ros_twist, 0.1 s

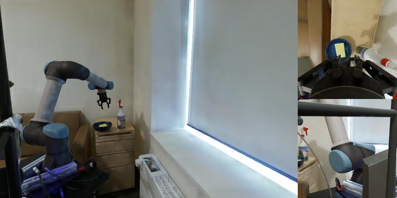R 649 248 234, 14 -9 -99, 77 -62 17, 48. Camera -476 -811 530, 89 44 -14, 45 -89 1

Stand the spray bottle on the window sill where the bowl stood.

twist: {linear: {x: 0.095, y: -0.129, z: 0.251}, angular: {x: 0.12, y: 0.14, z: -0.46}}
gripper: {position: 0.048}
